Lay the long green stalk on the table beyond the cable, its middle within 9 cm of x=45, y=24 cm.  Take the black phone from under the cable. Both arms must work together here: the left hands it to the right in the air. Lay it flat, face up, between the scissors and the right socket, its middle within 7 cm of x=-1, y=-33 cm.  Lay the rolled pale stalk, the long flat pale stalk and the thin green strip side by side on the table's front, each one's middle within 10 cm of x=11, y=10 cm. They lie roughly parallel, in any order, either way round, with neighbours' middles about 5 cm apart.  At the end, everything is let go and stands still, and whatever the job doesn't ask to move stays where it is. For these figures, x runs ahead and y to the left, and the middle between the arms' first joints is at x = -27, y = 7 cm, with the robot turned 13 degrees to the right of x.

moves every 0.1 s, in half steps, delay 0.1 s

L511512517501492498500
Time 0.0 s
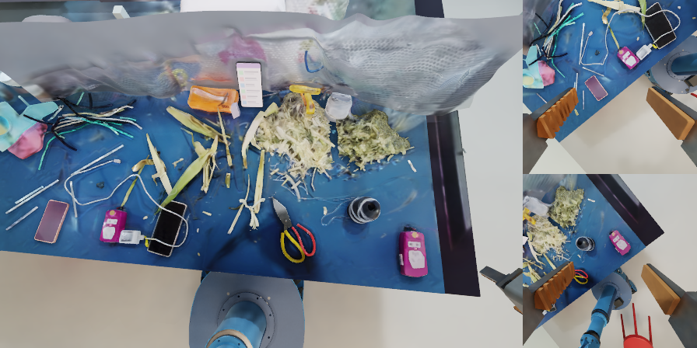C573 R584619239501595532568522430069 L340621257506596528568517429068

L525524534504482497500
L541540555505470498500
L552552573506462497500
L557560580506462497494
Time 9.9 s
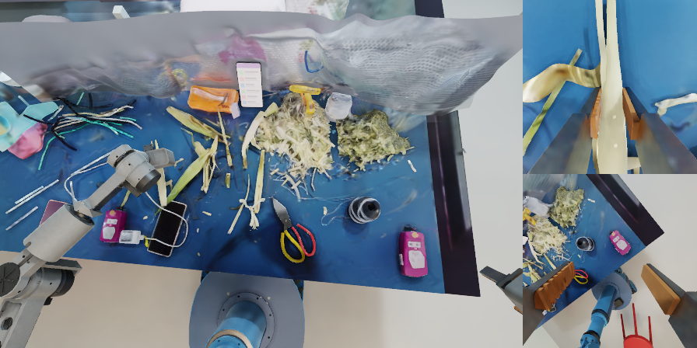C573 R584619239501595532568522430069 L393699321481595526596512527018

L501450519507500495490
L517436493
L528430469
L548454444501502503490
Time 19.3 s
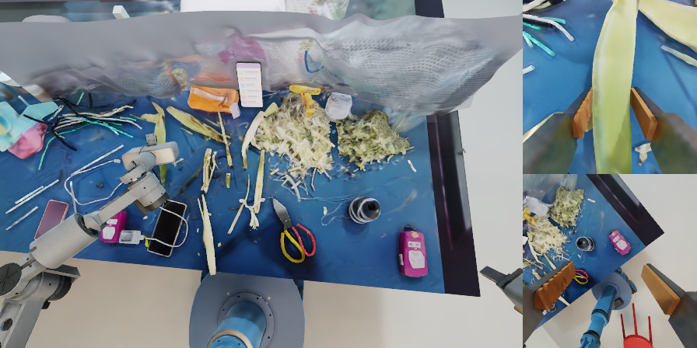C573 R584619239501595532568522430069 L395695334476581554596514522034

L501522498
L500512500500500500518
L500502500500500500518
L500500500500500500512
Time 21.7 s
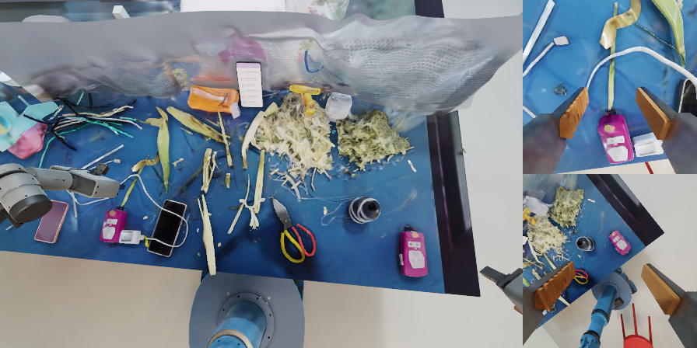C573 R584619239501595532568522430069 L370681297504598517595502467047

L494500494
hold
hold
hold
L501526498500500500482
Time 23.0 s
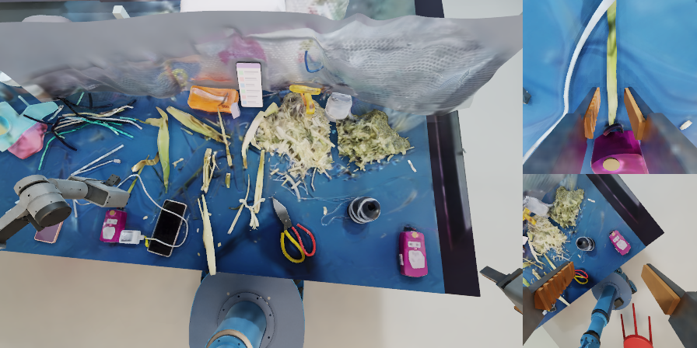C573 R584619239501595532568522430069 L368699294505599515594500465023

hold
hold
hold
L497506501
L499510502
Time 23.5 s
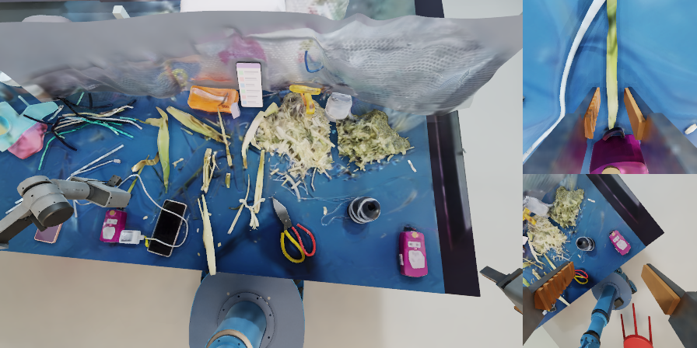C573 R584619239501595532568522430069 L368700294505599514594500465023

L500506500500500500477
L500502500500500500477
L500500500500500500492
L500500500500500500492
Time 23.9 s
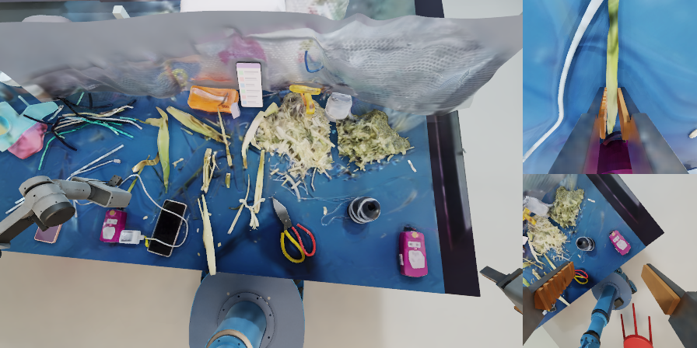C573 R584619239501595532568522430069 L368701294505599515594500465009

L500500500500500500492
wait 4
L503498506498500499492
L507496513496500498492
L515494510493490496492
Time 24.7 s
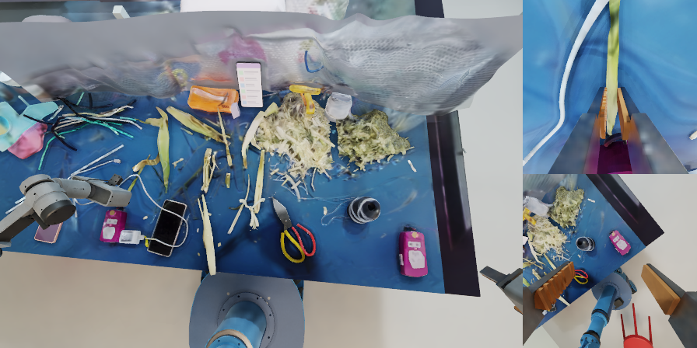C573 R584619239501595532568522430069 L368701295505599514594500465009

L523492508492480494492
L528492494493474492492
L525494482494470490492
L519492469493476496492
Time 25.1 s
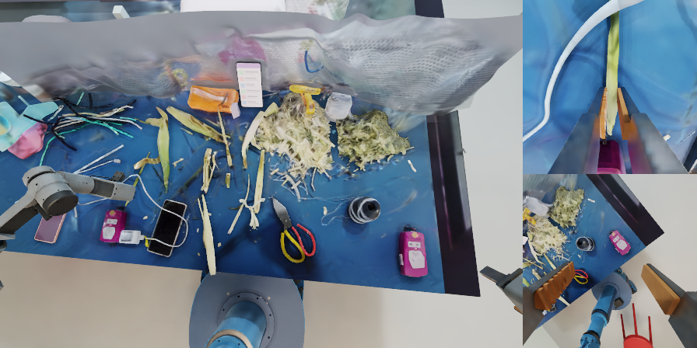C573 R584619239501595532568522430069 L373700295509599510598493481009

L513488462491482500492
L513486450490488506492
L508484441488490510492
L505474439483494511492
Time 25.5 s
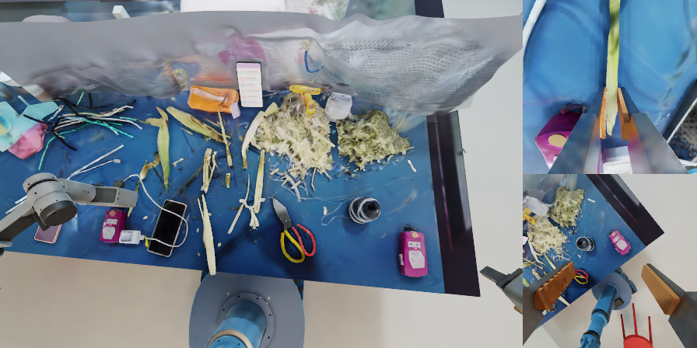C573 R584619239501595532568522430069 L376697286506600504600494495009

L501466437477498513492
L500466432478500507492
L496468426483500502492
L509448437509498500492
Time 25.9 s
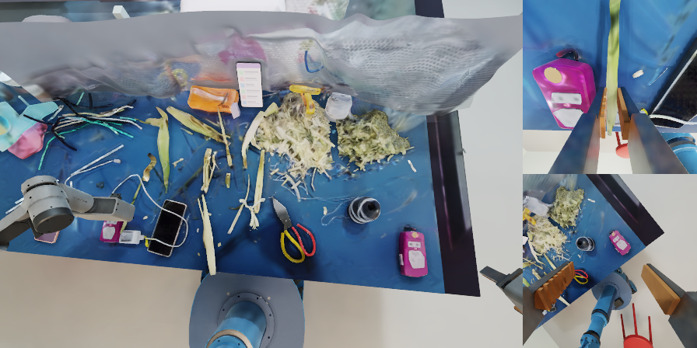C573 R584619239501595532568522430069 L376691271499599489600500496009

L525428448534496500492
L557450456531494501492
L586476462521492500492
L609498465512492499492
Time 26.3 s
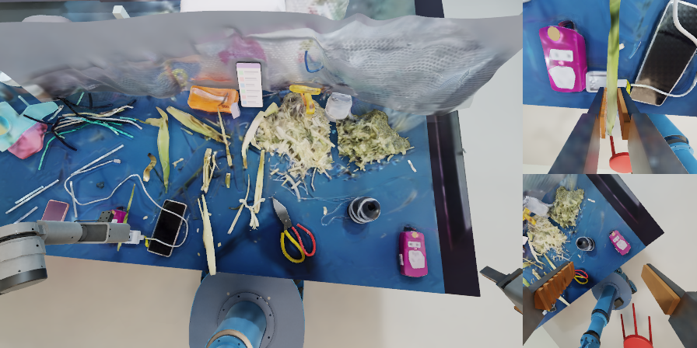C573 R584619239501595532568522430069 L385680261499600506600501502009

L619510468509492500492
L621516467506492501492
L620520466506492501492
L603530473506496501492
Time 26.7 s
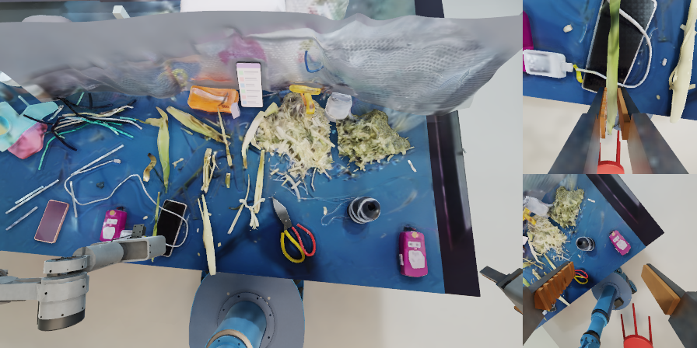C573 R584619239501595532568522430069 L410682254498599513599500511009

L588540479504498500492
L569544485
L557544487
L530526495
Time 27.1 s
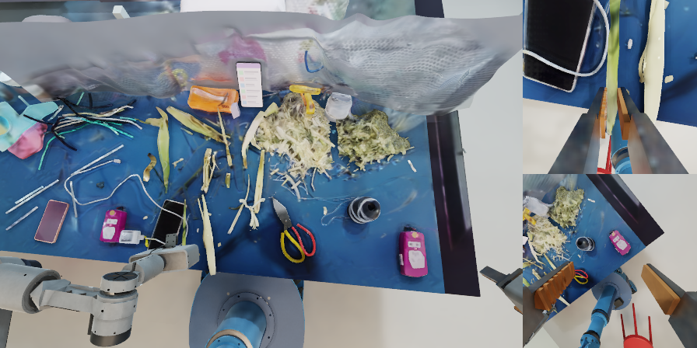C573 R584619239501595532568522430069 L427690250498599515599500513009

L508506497
hold
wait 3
L498520499500496500492
L498542499
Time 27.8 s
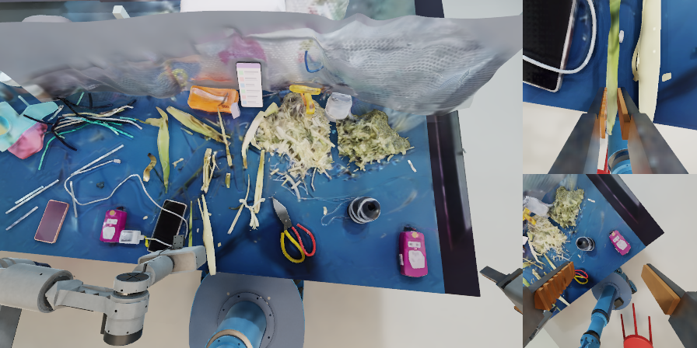C573 R584619239501595532568522430069 L429693249498599515599500513009

L498538499
L500526500
L500514500500498500514
L500504500500498500509
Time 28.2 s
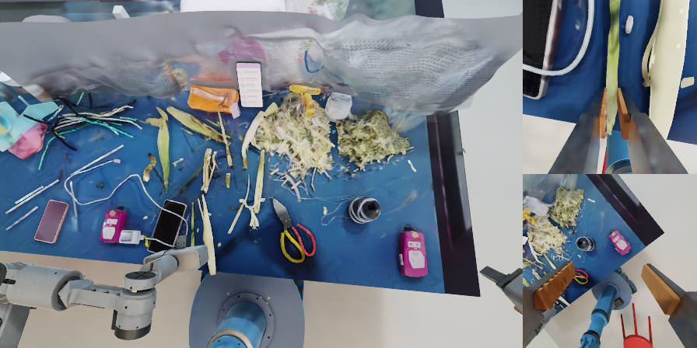C573 R584619239501595532568522430069 L429699249498599515599500514013

hold
hold
hold
hold
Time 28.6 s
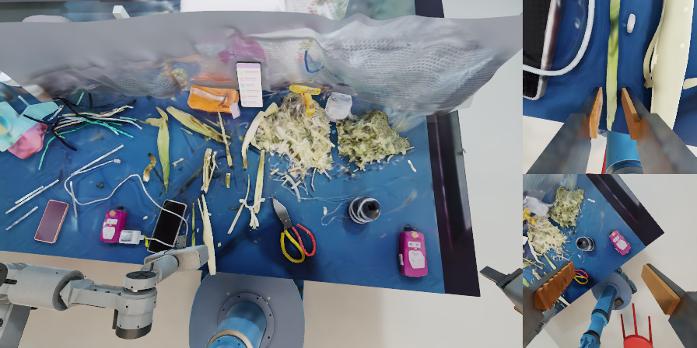C573 R584619239501595532568522430069 L429699249498599515599500515019

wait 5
L497472505
L494446508
L476430537
L462426564
L451444589502516501505
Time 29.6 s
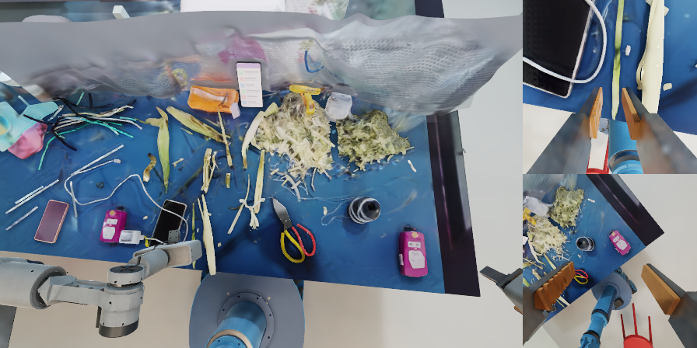C573 R584619239501595532568522430069 L426688255497599515599500514019

L444464602503532499505
L440478609503534499508
L439484611503534499506
L438490610503536499507
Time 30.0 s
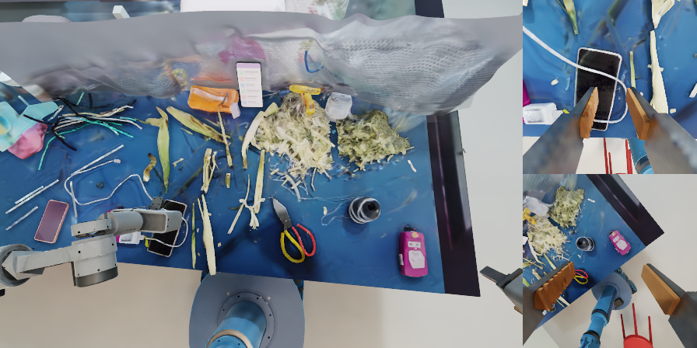C573 R584619239501595532568522430069 L414681276501599517600501490028

L433492609503536499506
L431498606501532498506
L428502602501532498500
L428504598504532497505
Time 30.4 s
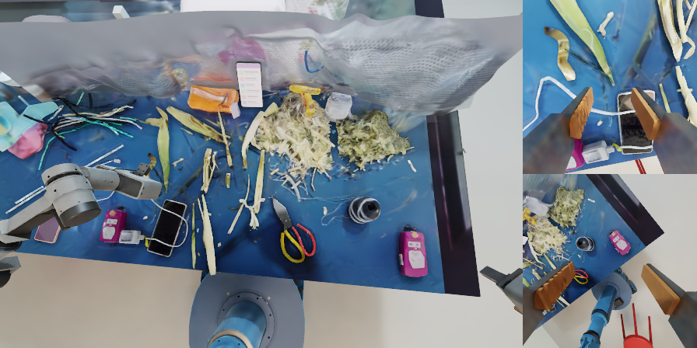C573 R584619239501595532568522430069 L400680300506598517593500463038

L427506595504530497500
L443506574501522498500
L461504552500516500500
L484502526500508500500
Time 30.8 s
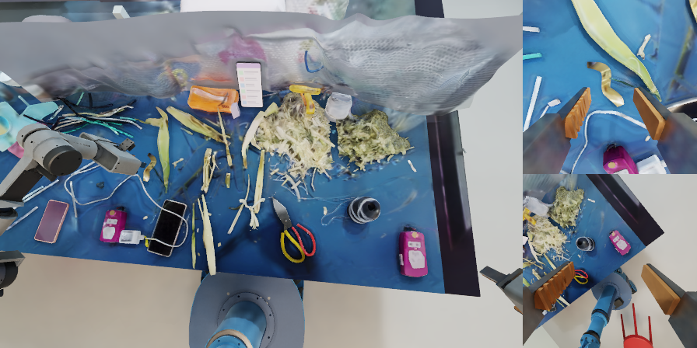C573 R584619239501595532568522430069 L385681317511598517583500445042

L499500506
hold
hold
hold
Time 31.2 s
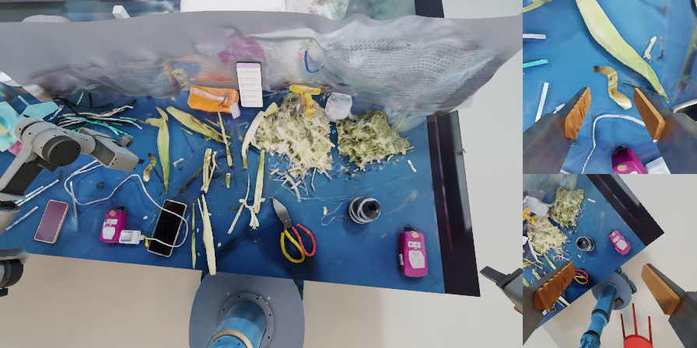C573 R584619239501595532568522430069 L384681319511598517582500443042

L501526498500502500492
L501550498500504500492
L499562497500504500492
L501566498500502500494
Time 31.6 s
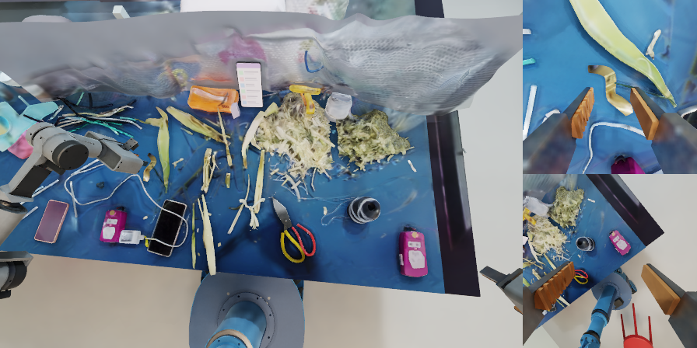C573 R584619239501595532568522430069 L385688319512598516581500442034

L501554498
L498538499
L500528500
L500522500
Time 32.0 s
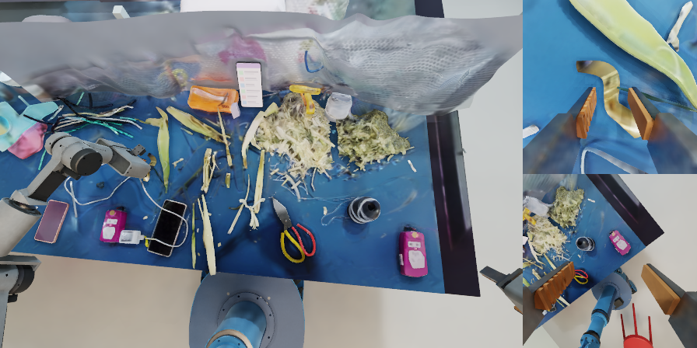C573 R584619239501595532568522430069 L385698319512598516581500442031

L500512500
hold
hold
hold
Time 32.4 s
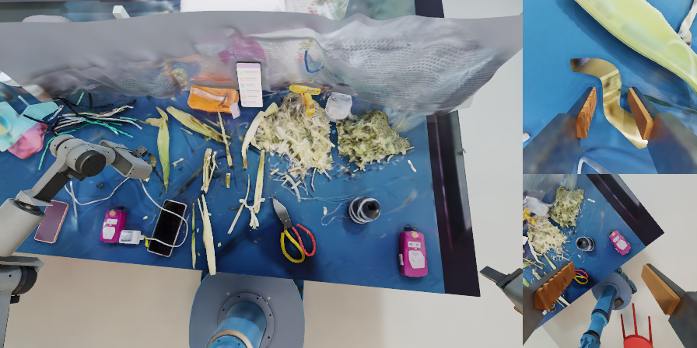C573 R584619239501595532568522430069 L385700319512598516581500442031

L500504500
L499508502
L499506502500500500470
L500502500500500500470
L500500500500500500484
L500500500500500500484
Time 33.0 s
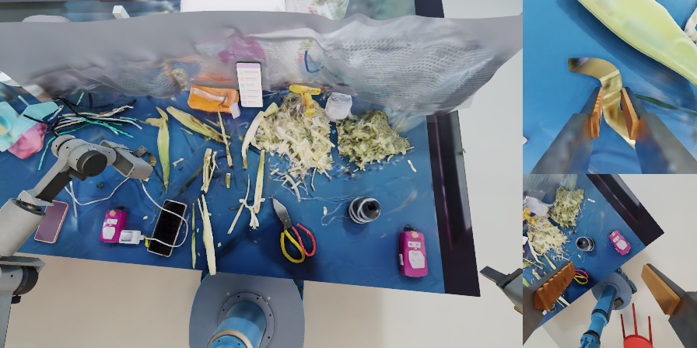C573 R584619239501595532568522430069 L385701319512598516581500442017

L500500500500500500484
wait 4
L498496508500508500490
L493490517500518500490
L493490517504530502490
L498492512506540506490
L497496510506542506490
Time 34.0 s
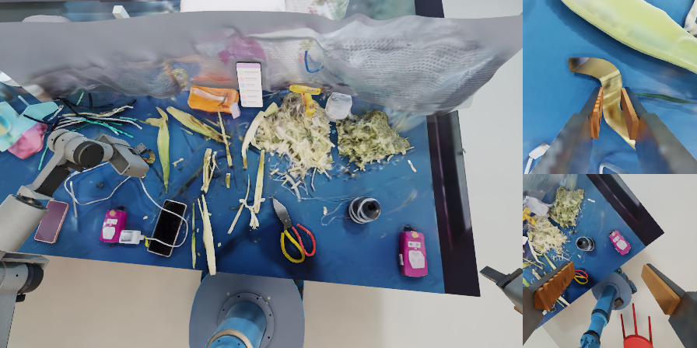C573 R584619239501595532568522430069 L383700322513598516569502427017

L498498508504542505490
L497498505507542504490
L499496502508542502490
L497498501510542503490
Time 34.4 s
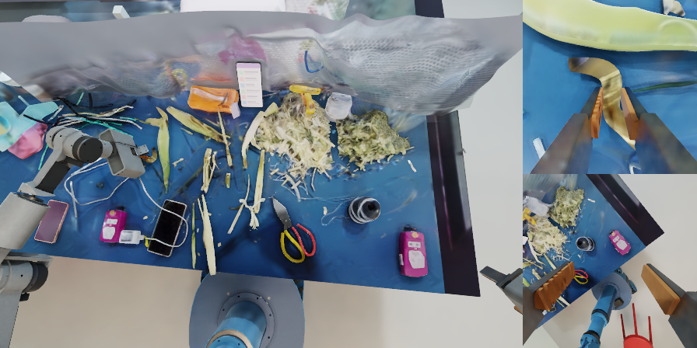C573 R584619239501595532568522430069 L383699323515598516541508409017

L499498502510542503490
L497498501510544503490
L498498499508542502490
L498500499504522500514
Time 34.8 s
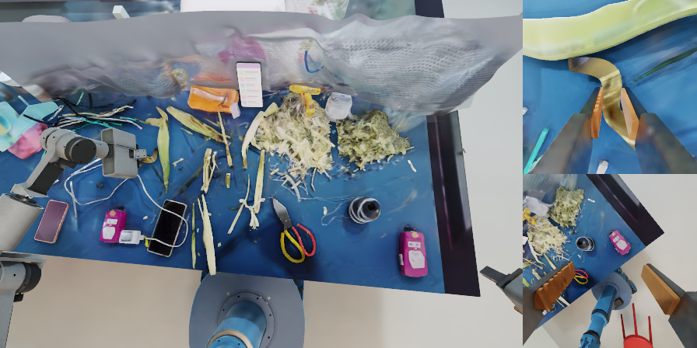C573 R584619239501595532568522430069 L383699323519597517508516402017

L500500500503504499507
hold
hold
hold
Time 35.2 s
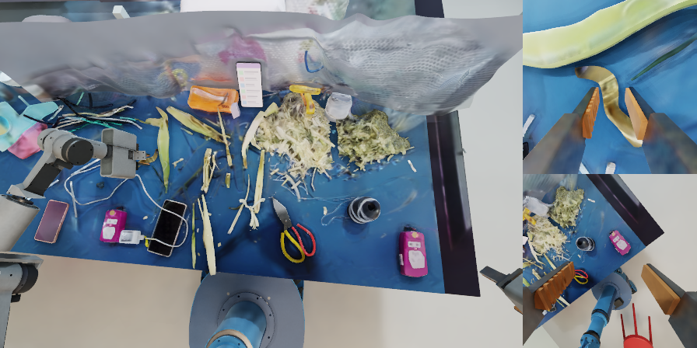C573 R584619239501595532568522430069 L383698323521596518502517402025

hold
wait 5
R480510512501496498500 L498468499
R461520522502492496500 L497436496
R433534537503488495500 L485430481502508526500
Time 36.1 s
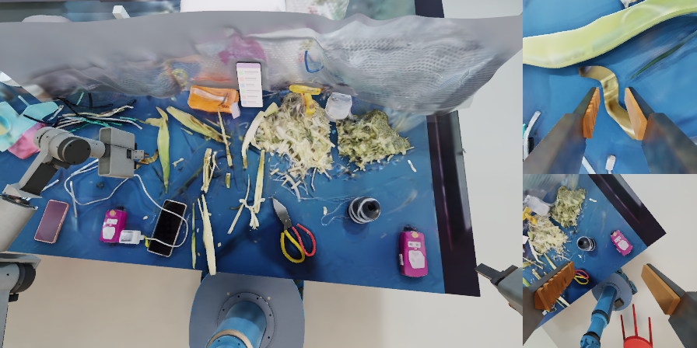C573 R581620241502595532569522431069 L383694323520596518502517402025

R410544550505484491500 L472438463506518553500
R400550556503482490494 L476452456513520561504
R398552557503480490494 L480464453518516564500
R397552559504480488500 L489478449523512560500
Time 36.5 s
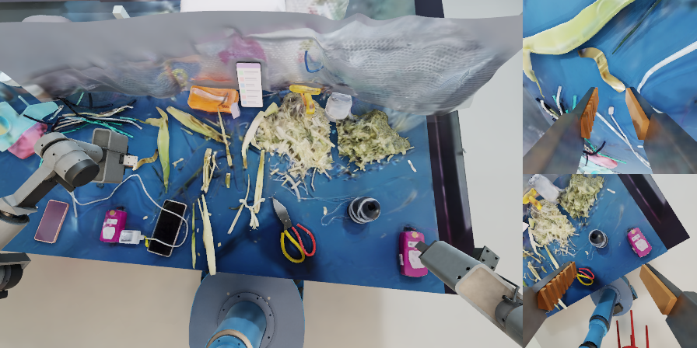C573 R562629251503594535577520440065 L378682315486596524486522403027

R395552558504480488500 L497488446528512553500
R393554557505480491495 L501494446530510545500
R393554557505480491495 L505496448531508539500
R393554557503480490500 L507500447532508530506
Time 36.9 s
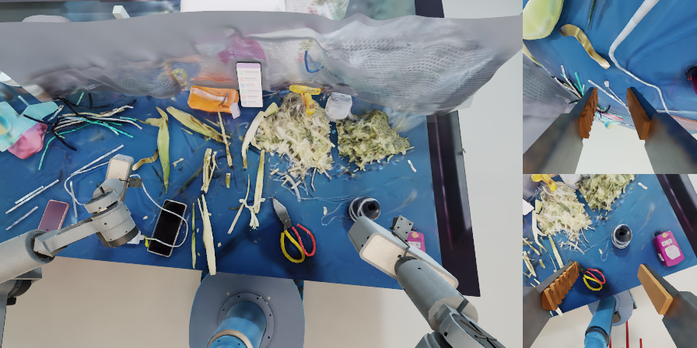C573 R541640264505592539586516452061 L376679304455577544469533411028

R393554557503480490500 L510502447533508524506
R393554557505480491495 L507502447531506519500
R394552555505480491495 L508500446531506514500
R392552554504480488500 L508500446529504509500
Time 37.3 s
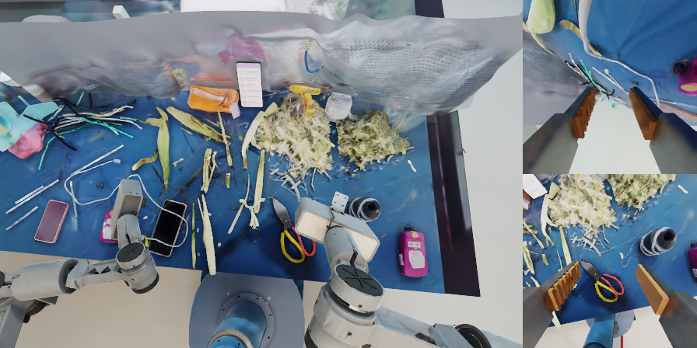C573 R519651277505590543593511464057 L378679293446556563458547422034

R391554556504480488500 L510500447529504504500
R390554555505480491495 L508500446530504502506
R391554553505480491495 L508502443530504500506
R397552550502482492500 L510502442529506497500
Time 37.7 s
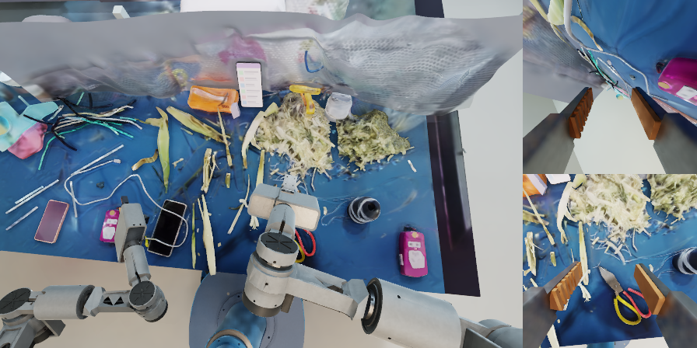C573 R497661290506588547597505478053 L380679282446538575454562436039

R403548546504484493500 L510500442528506494500
R429534532503488495500 L510502438527510492500
R452522518502492496500 L512502434526512489500
R477508510 L513506423525516482506
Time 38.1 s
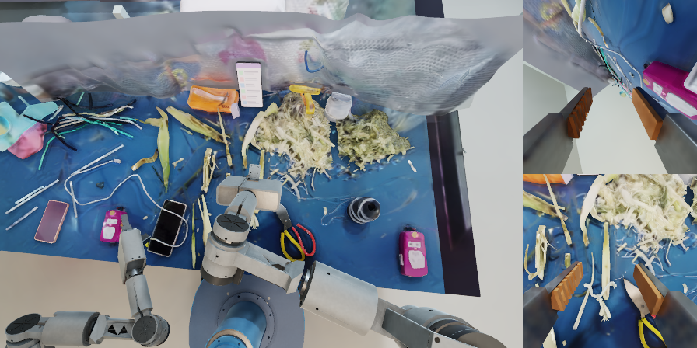C573 R480670298505587550599501488052 L383679269453524585455577454039

R493504501 L518510415525520479506
L520522402520526474505
L525532393519532469500
L525540400511534470500
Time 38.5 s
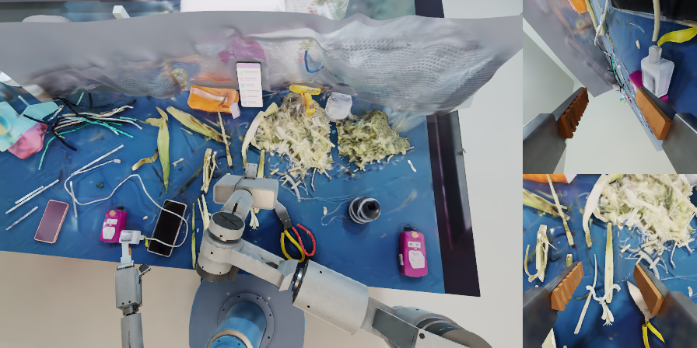C573 R478671299505587550599500489052 L387681250472515595466591476048

L525548409509538471500
L525550427507540470506
L525550439504542471506
L523546449501540473500
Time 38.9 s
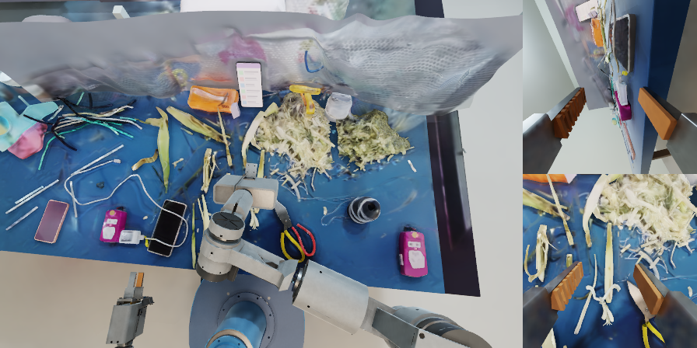C573 R478671299505587550599500489052 L393691233503511599486599490053

L521544457500538475500
L512524477500522487500
L501506494
hold
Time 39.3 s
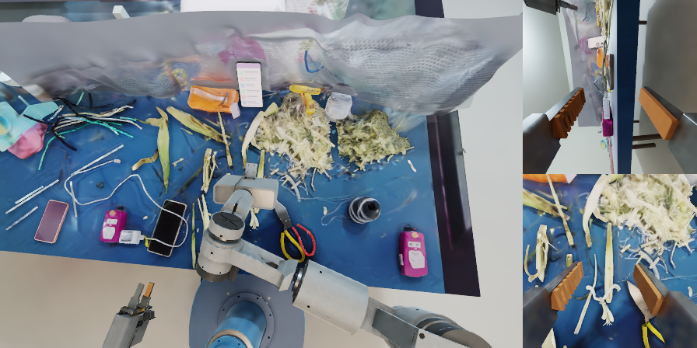C573 R478671299505587550599500489052 L396698226525509596498600491054

hold
hold
R500532504500500500490
R501564507500500500490
R500588504498502499488
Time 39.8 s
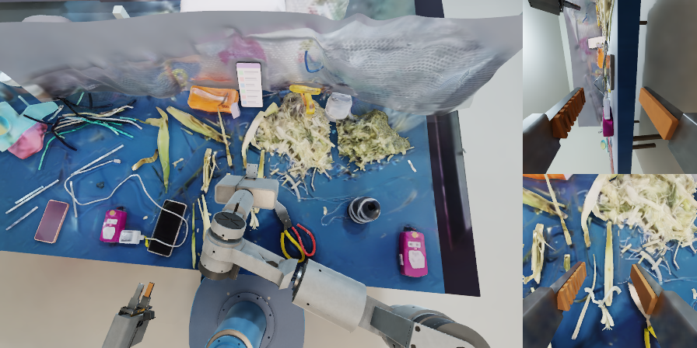C573 R479675300505586550599500489045 L396698226525509596498600492054

R500596504498502499491
R497582501
R498566499
R498544499
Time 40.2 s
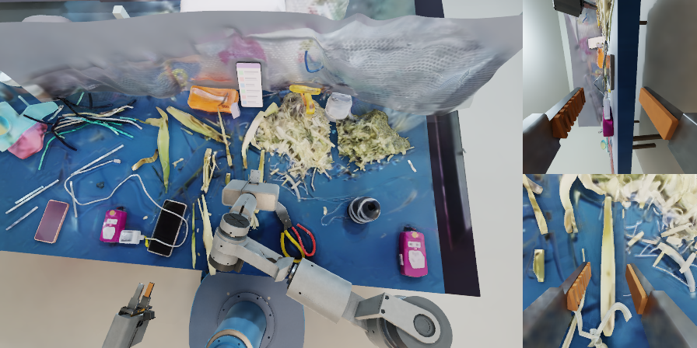C573 R479693301506587550599500488036 L396698226525509596498600492054

R499530497
R498514499
R500504500
hold
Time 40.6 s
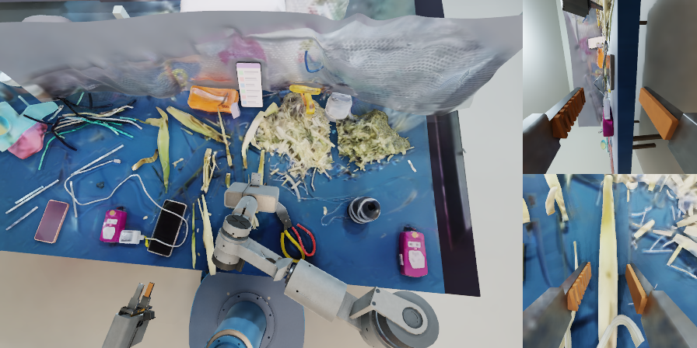C573 R479698301506587549599500488036 L396698226525509596498600492054

hold
R500504500
R500506500
R500508500
R500508500
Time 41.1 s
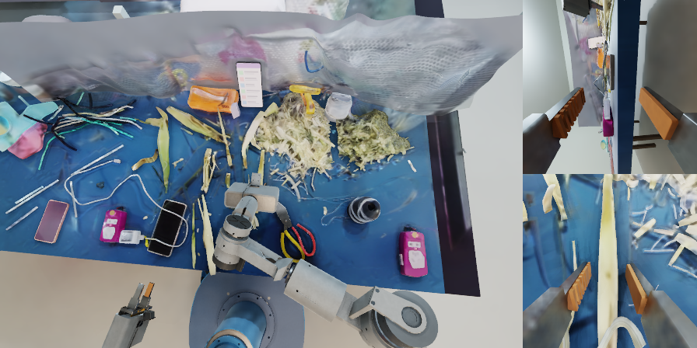C573 R479699301506587549599500488036 L396698226525509596498600492054

R500504500500500500465
R500500500500500500465
R499498502502500501484
R498500499500500500484
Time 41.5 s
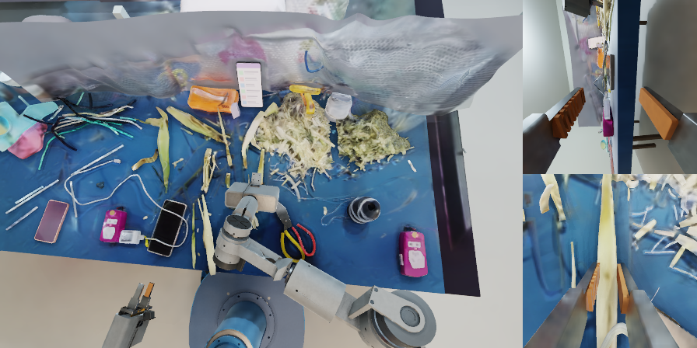C573 R479699301506586550599500488017 L396698226525509596498600492054

R500500500500500500484
hold
hold
hold
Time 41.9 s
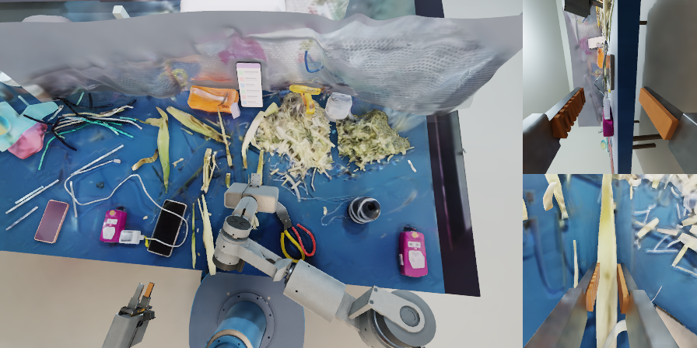C573 R478699301506586550599500489017 L396698226525509596498600492054

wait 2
R502494510510500498490
R501486519517500498490
R505488534514498499490
R506490548513498498490
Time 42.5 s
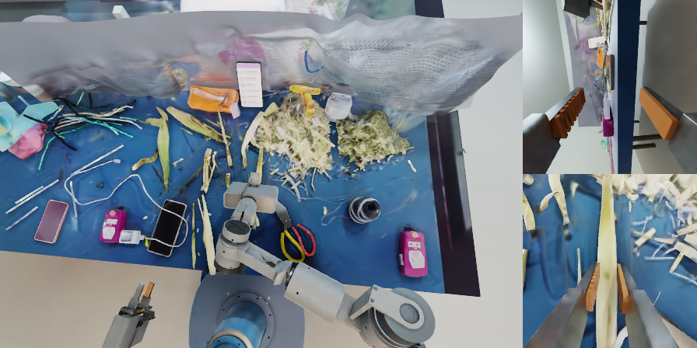C573 R478697304506583556599500489017 L396698226525509596498600492054

R504474540507500499490
R499460527
R478456477499498502490
R459458431497494501490
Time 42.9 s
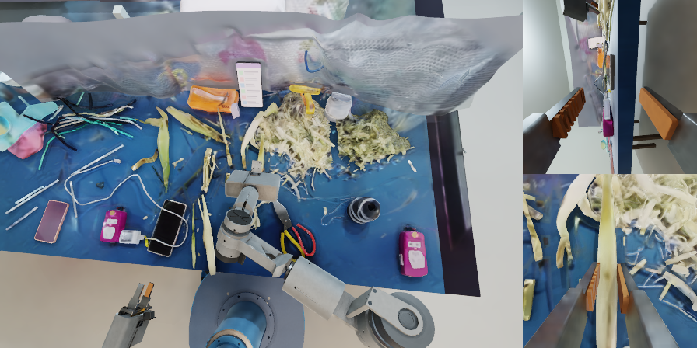C573 R479691310507580560599500489017 L396698226525509596498600492054

R448478405494486503490
R445500394490482506490
R445510390490480506490
R442510390491480504490
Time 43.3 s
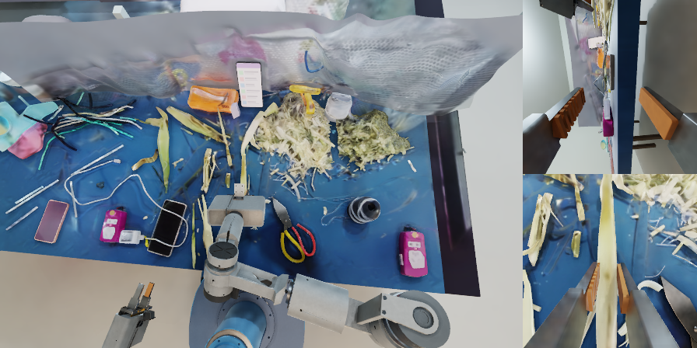C573 R467688289497583556600503501017 L396698226525509596498600492054

R446508397491482504490
R448508402491482504490
R459506419494490503490
R467504435
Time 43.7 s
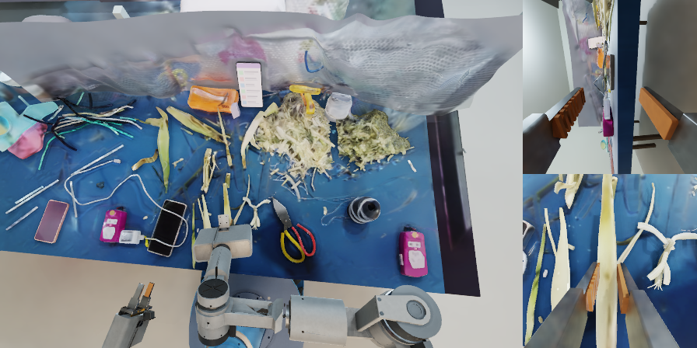C573 R456690268488586549599506512017 L396698226525509596498600492054

R481502467
R494500490
hold
hold
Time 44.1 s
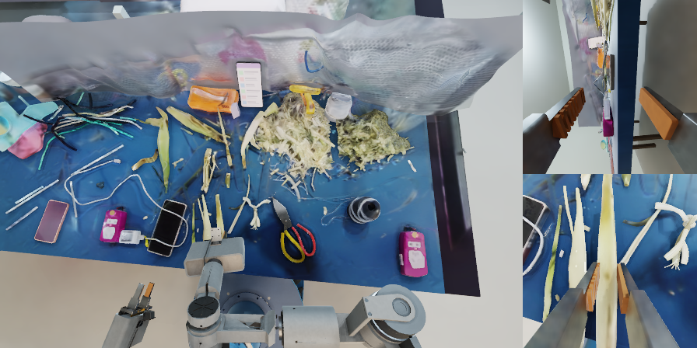C573 R452690262487587548599507513017 L396698226525509596498600492054

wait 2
R500518500
R503538499
R504536497
R501528498
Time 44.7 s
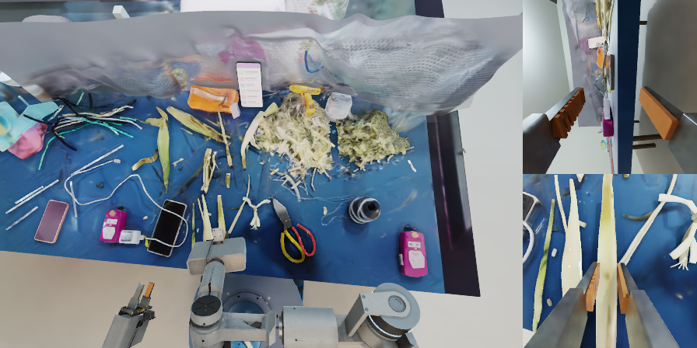C573 R453694262487587549599507513017 L396698226525509596498600492054

R500514500500498500514
R501504498500498500512
hold
hold
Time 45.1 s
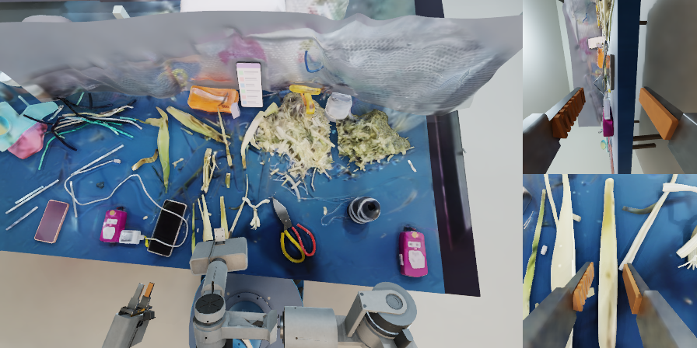C573 R453697262487587548599507513030 L396698226525509596498600492054

hold
hold
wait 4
R500472500 L506514519
R500444500 L510530537
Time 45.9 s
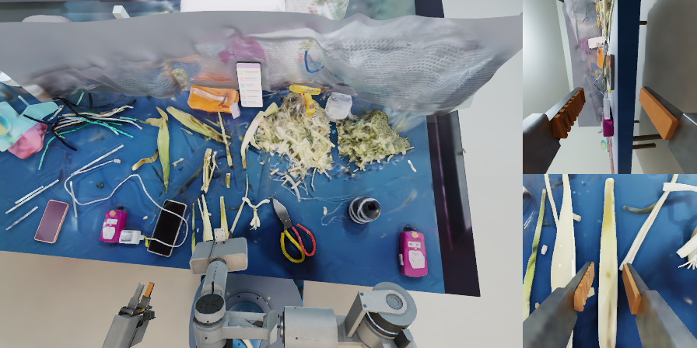C573 R453696262487586549599507514029 L396698227525509596498600492054

R502448501496504503500 L512532549
R504462502493510505500 L513528552
R513478500480526517500 L514514555
R523488499468540526500 L515504558
